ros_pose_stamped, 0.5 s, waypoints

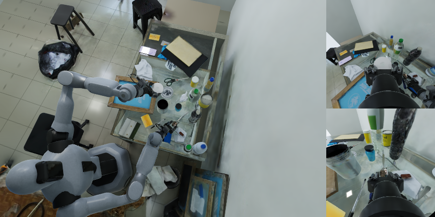R 732 160 12, 66 34 -67, 45 -89 0, 40. L 651 373 314, 63 22 -74, 32 -95 0, 86. Camera 552 -99 1441, 8 28 -96, 96 -28 0
right_pose: {position: {x: 0.7316, y: 0.1597, z: 0.0120}, orientation: {x: -0.888, y: -0.212, z: -0.396, w: 0.097}}
right_gripper: {position: 0.0401}
left_pose: {position: {x: 0.6511, y: 0.3729, z: 0.3145}, orientation: {x: -0.921, y: -0.150, z: -0.354, w: 0.060}}
left_gripper: {position: 0.0862}

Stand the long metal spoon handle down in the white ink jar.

right_pose: {position: {x: 0.6842, y: 0.1486, z: 0.1910}, orientation: {x: -0.808, y: -0.282, z: -0.483, w: 0.184}}
right_gripper: {position: 0.0000}
left_pose: {position: {x: 0.6512, y: 0.3727, z: 0.3146}, orientation: {x: -0.921, y: -0.150, z: -0.353, w: 0.060}}
left_gripper: {position: 0.0456}
